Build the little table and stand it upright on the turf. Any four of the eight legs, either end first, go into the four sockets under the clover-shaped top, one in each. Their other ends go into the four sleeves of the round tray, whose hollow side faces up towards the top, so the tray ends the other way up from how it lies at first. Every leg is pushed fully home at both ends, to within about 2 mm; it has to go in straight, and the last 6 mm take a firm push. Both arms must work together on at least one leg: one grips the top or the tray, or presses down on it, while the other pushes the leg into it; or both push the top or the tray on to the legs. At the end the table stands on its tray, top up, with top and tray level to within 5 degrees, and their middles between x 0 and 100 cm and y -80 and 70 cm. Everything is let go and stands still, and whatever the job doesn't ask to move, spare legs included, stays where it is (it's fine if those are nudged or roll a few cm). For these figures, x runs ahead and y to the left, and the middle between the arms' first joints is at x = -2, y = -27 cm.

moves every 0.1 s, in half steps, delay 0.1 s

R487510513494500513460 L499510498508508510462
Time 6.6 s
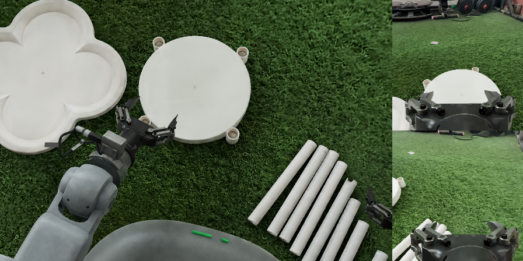C573 R605756296504561579600498496097e551704163 L476749341537555575590501456097e409700203

R477522526487500525460 L497522497513516521462
R458536552477500545460 L497546490521530537472e423478540
R443552563469500560480e806392523 L497558490531540549491e412472554
R423562554462510552491e838356523 L496572487536546558500
R399602518442516548500e818348552 L498578486537550562500
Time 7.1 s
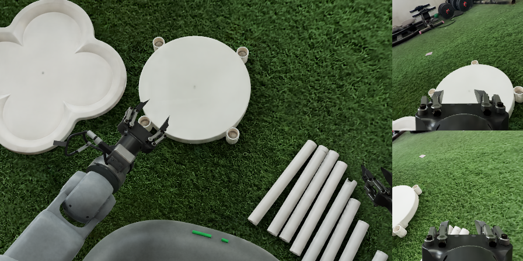C573 R596758309486564576596527496049e565706172 L476756341539550577572536440059e396696211

R367642474428530536500e721396565 L495584485537550564500
R354670432416542521500e616456565 L491586486539550561500
R338676395416550500500e515512558 L489600478541550560500
R317656385421550484500e436558561 L482610478543550560500
R307626392433548474500e388582568 L480622471536544547500
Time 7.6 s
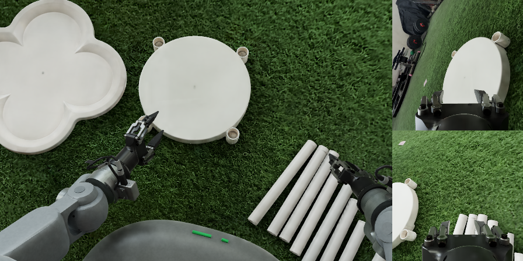C573 R580774313492580560589533468048e588698179 L475775338547544576509584446059e386693226

R303600404442544470500e355588579 L476624470532536534500
R322578425456536474500e365574577 L479612480521524525500
R349560450469526481500e389554572 L487598487512516517500
R410544483487508494500 L497560505507508508500
R479532499 L501542508
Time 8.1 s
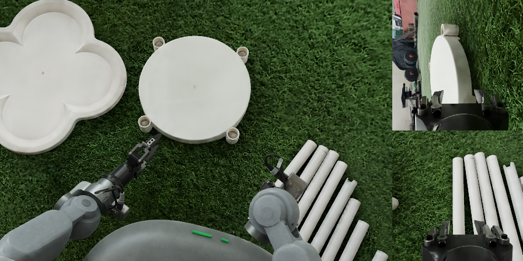C573 R549793298522593528578501437048e567711193 L473799334556539573477592469059e393699236

R501518497 L502518506
R500506500e511498507 L502506499
Re511498507 L499502498
hold
hold
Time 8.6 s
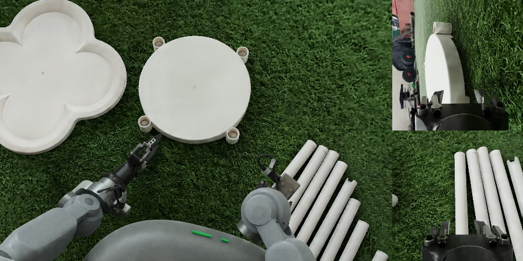C573 R548796298522593528578500437048e566712195 L473803335556539573476592469059e396701238

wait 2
L509504510
L519508521
R497518499 L526506527
R495536497e512498511 L521506525
R494546494e510498511 L518504524
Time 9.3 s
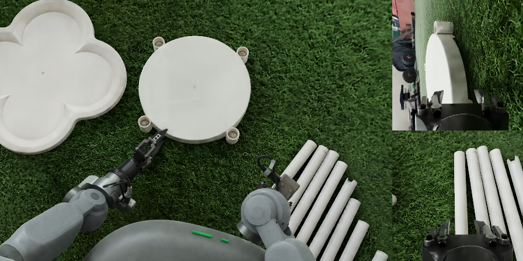C573 R547798298522593528577500437048e567712195 L477804339557539573476592469059e399703240

R496546493 L518502524
R498542494 L518500524
R497536499 L518502522
R498528501 L517502520
R498524501 L516502516
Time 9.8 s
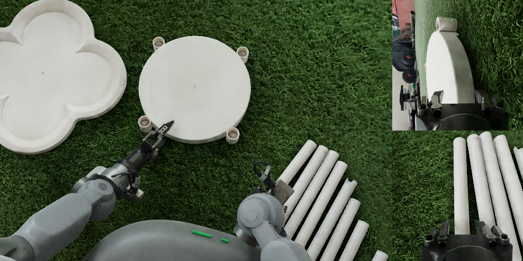C573 R547808297523593527577500437048e567712197 L481804345556539573476592469059e403704244

R498514501498498501460 L509500510500500500460
R498504501500498500460e508498506 L504500505500500500460
R497500503501498502464 L501500502500500500460
R498500501500500500473 L500502500500500500460
R498500501500500500473 L500502500500500500460
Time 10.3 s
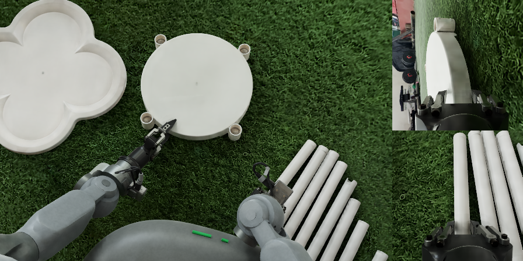C573 R547811297522594527578500437028e568711198 L482804346557539573476592469046e404705245

R498500501500500500473 L500502500500500500460
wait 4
R500478500502500499490 L500480500501500497490
R500456500504500499490 L500458500505500496490
R504418505508492491490 L499420503510498491490
R513390506512484486490 L497394505511498488460
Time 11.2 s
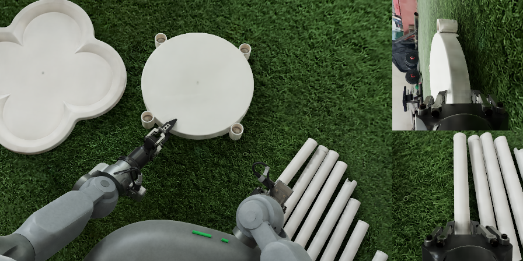C573 R547805296524593529578499438028e570710197 L483799346558536573478593471043e400703244

R527394519519454473490 L494372508498500486460
R545414521521428460490 L494360513482502483461
R558430517521418453490 L494346521467502481463
R559432514519418454490 L496346520456504481464
R561434512518420452490 L498342520446500477465
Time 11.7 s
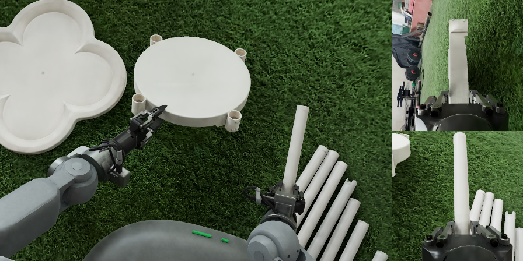C573 R556782303527577558596480482028e591699192 L478772347561544566489587453036e382690242

R561434514520420451490 L494344521440496477465
R560438510518420452490 L496348520434484477490
R564440509517422450490 L494356521428474479490
R564440509516424446490 L502376512430466479490
R562442509518428444490 L502394512431460480490
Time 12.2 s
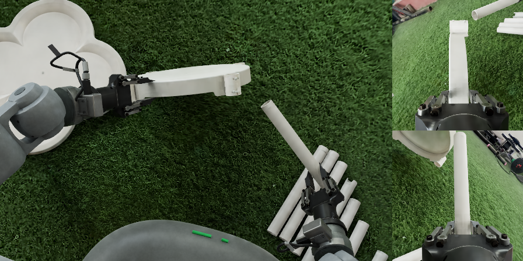C573 R567764309502555583569439539028e618671192 L475741349563566540514541410035e370674251

R561444512518432439490e536412482 L504434505429458477490
R556446511518434438490 L506456506434456471490
R550444517521438434490 L503500501433454467490
R549442522524442431490 L495532497434454467490e472438536
R535454518524446431490 L497568490433452463490
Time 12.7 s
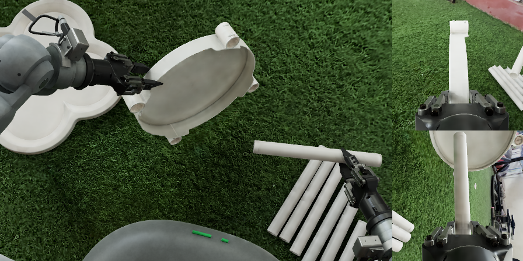C573 R578748313476546586495411546028e626652190 L477729349571568520550473418035e371672260

R532456521525448429490 L500584487435452460490
R521466525529450427490 L512598479433454456490e530556476
R516470530532452429490 L515608474435458456490e539562477
R506484532536454429490 L519614473443464460490
R500488538540456430490 L520612472448468464490
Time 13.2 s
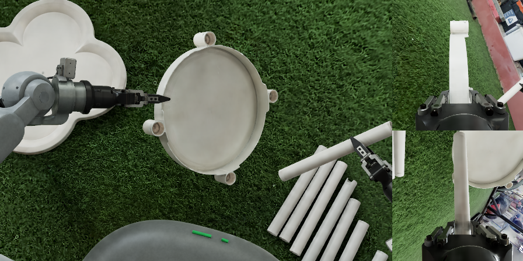C573 R583739319465543583427432504028e628646191 L480752344586548517551419472035e376680258

R491502537540460435490 L514594479457476472490e543544503
R489504537538464437490e493538523 L508578487468482479490e535528518
R490510533532470450490e492536520 L501550502481488487490
R492506532527476462490 L501534504487492492490
R495514529519484473490 L499512504494496494490
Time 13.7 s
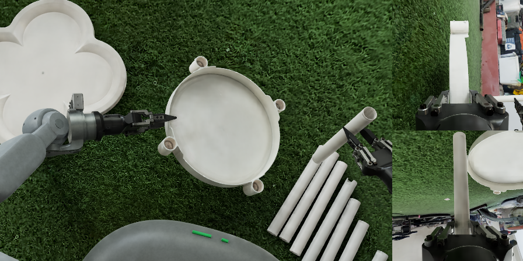C573 R580740327458537583409486461028e627653197 L483772339591536519536407506035e386690258

R493524525513490481490 L502498506e490482528
R493530517506496492490 L503494503e483474533
R494528513 L501494502
R496516508 L502494499
R499506503 L501492504
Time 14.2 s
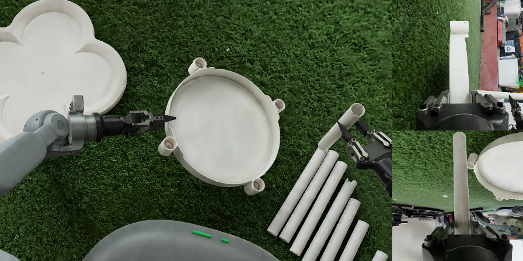C573 R579745332457535583411499454028e625658202 L483774339592535519534406508035e385688262

L501494504
L501496502
hold
hold
hold
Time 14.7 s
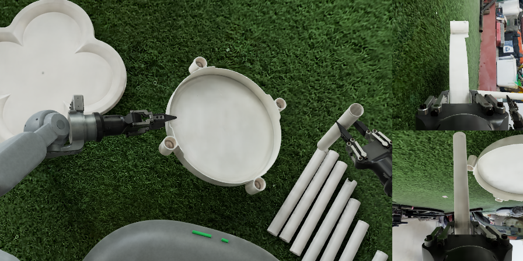C573 R578746332457535583411499454028e625659202 L484773339592534519533406508035e385689262

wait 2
L499518498
L497536497501500502490
L496554493e518506524
L493560492497500505490e522506529
L489564493497502509514
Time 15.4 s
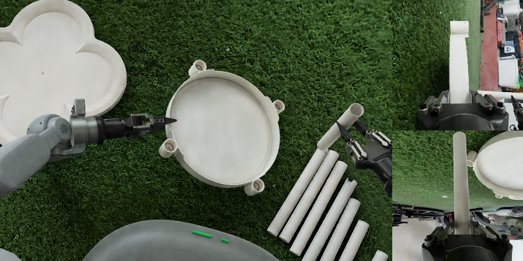C573 R579746332457535583411499454028e625659202 L483779339592534520533406507036e388690264

L484572490496500514509
L484574488496500514507
L485568494496500514500
L489560497498500513506e523504524
L489558497498500513506e521502525
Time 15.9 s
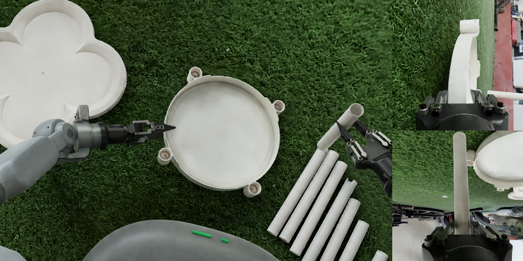C573 R579746332457535583411499454028e625659202 L481793338589542519541409509045e394693268

L493554492497502511500
L494550494497500509500
L485540494496500508500
L477530493498500507500
L461518490
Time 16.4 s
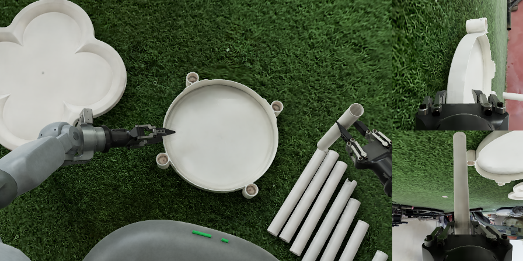C573 R579746332457535583411499454028e625659202 L480803338586548519547412511049e399694272

L451508484e481484506
L449508485e479482507
L460510486
L480506492
L491506492
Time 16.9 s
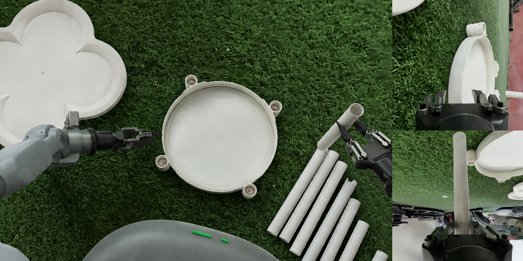C573 R579746332457535583411499454028e625659202 L471804336585549519548413511050e396692272

L496508493
L498508492
L496508493
L496508493
L496506495
L499504498
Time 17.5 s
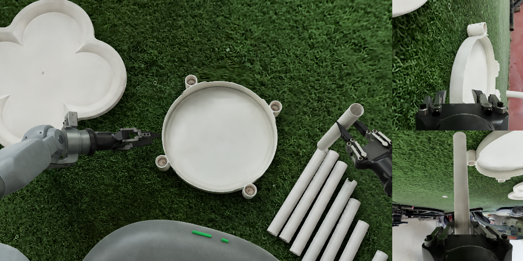C573 R579746332457535583411499454028e625659203 L470804336585549518548413511050e395692272

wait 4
R481498513 L500498500511510503492
R464496526 L501494502523518505492
R428490551500496500490 L502484508538530507494
R404484567 L502480508551540509500
R385478579503494501490 L504478511561548512500
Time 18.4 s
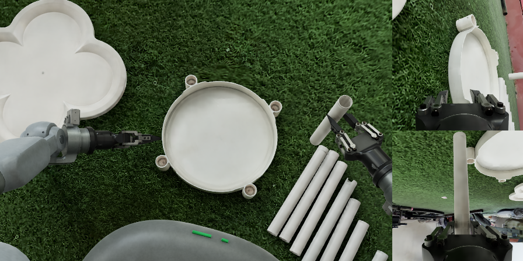C573 R571746338458537583411500455028e623662207 L471803336585550514552416484042e396690275

R377478582503492503490 L503478510565552513500
R376480584503494501490e458558572 L508478512566554510500
R377484582e450558573 L511486509566554508500
R371484576503496503490 L514494510567554506500
R367490570503494501490 L516500510565554506500
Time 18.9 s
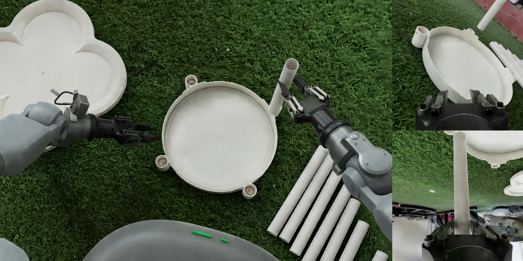C573 R543743358455536582412500452028e614674224 L472799338585553505535452419042e397686282

R367496564 L516504510556546505500
R361498558500494500490 L513502513549540503500
R359502550500494500490 L511508507539532504500
R365502550502494499490 L511510509530524503500e522510503
R380506539 L514514504515512501500e527518498
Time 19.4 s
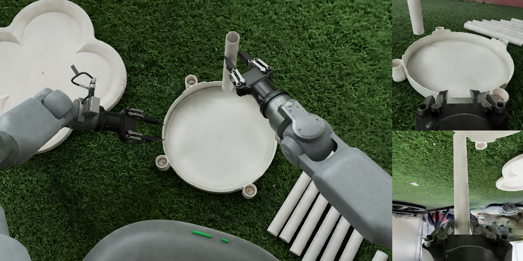C573 R512742373452535581414501449028e599683243 L476801339583556497500495400042e403686288

R399506533 L517516507
R428512523 L507512502
R445516518500496500490 L501504502
R472524511
R490528503
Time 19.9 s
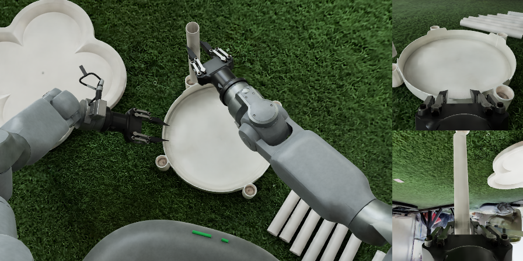C573 R493745379451535580415501447028e585688253 L479803340583556497497499400042e408689288

R497518499
R497510497
R496500499
R496500499
R496500499
R496498499
hold
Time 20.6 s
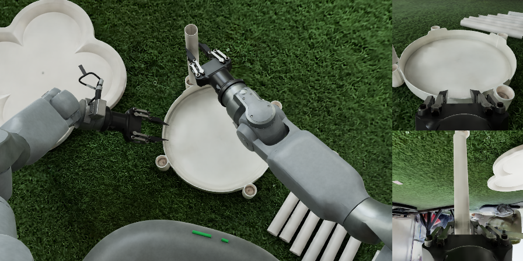C573 R492748380451535580415501447028e582689253 L478803340583556498497499400042e407689288

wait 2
R494506502
R489512504501500502490
R490514503
R497516499
R502510499
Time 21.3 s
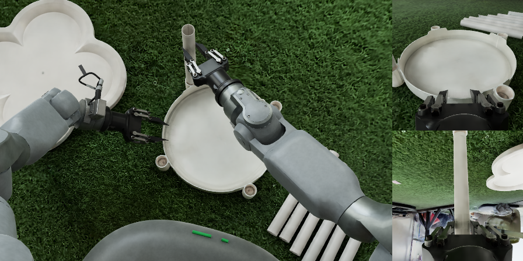C573 R490750380450534580415500447028e580689254 L478803340583556498497499400042e407689288

R500506500
hold
hold
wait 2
R499502496
R499502496
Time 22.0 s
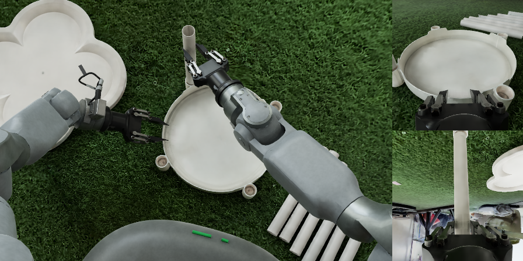C573 R491751380450534580415500447028e580690254 L478803340583556498497499400042e407689288

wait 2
R500502500
hold
R500504500
R500504500
R500506500
R500506500
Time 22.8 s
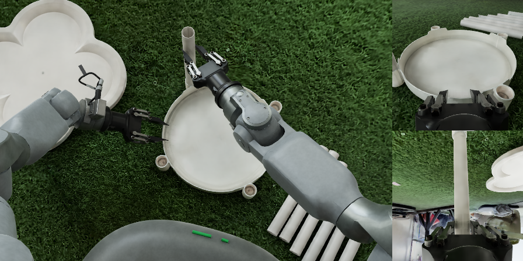C573 R490751380450534579415500447028e580690254 L478803340583556498497499400042e407689288

R500508500
R500508500
R497504499
hold
hold
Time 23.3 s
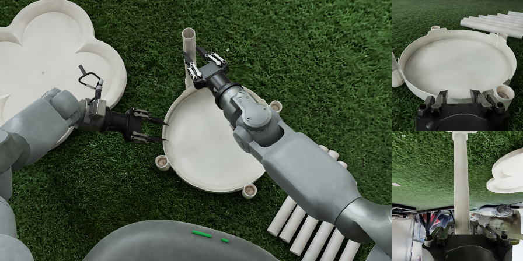C573 R491753380450534580415500447028e579690254 L478803340583556498497499400042e408689288

hold
R500506500 L500504500
R500512500 L499506498
R501514497 L496512499
R501514497 L492516501
R503514495 L490514501
R502514493 L487512500
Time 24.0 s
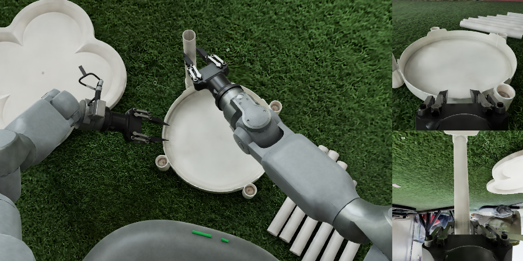C573 R491755380450534580415500447028e578691254 L479804340584555497497500400042e411691288

R504516492 L487510498
R504520492 L487510498
R504522492 L487512498
R503526495 L487512498
R501518497 L493502498
